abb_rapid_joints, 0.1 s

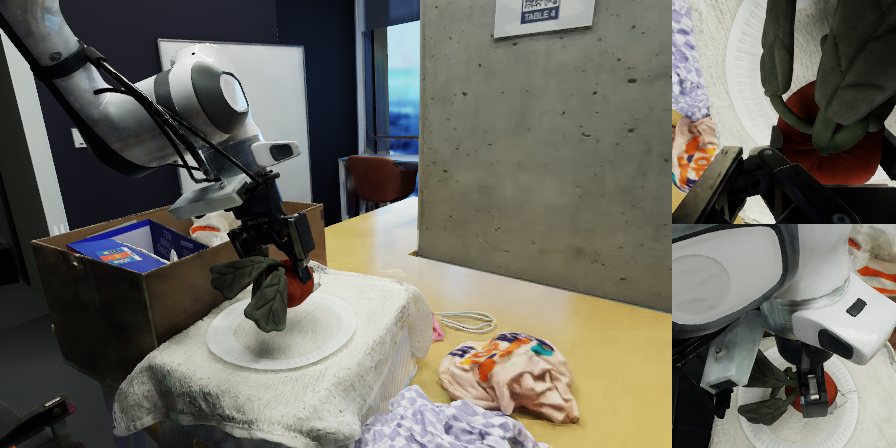R joints -4 24 5 -118 -33 145 27, 616 -27 230, 13 -27 -96, 2 96 -27, 67. Camera 173 -404 481, 81 52 -27, 53 -85 -4
MoveAbsJ [-4.1,23.9,5.2,-118.1,-32.8,144.7,26.9], vmax, fine, tool0;
g_MoveTo 67.0;

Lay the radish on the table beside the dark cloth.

MoveAbsJ [-4.9,22.6,6.2,-117.8,-30.4,142.2,23.8], vmax, fine, tool0;
g_MoveTo 26.8;
